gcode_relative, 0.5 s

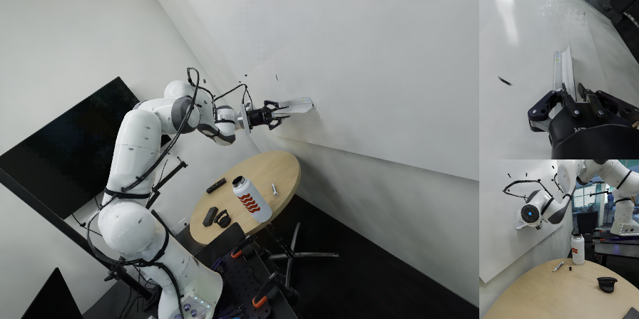R 668 300 337, 65 -73 -23, -38 -5 -92, 35. Camera 251 -608 654, 13 92 -36, 78 -32 -54

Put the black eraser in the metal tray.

G91 G1 X0.0 Y0.0 Z0.4 A0.0 B0.0 C0.0 S34.7
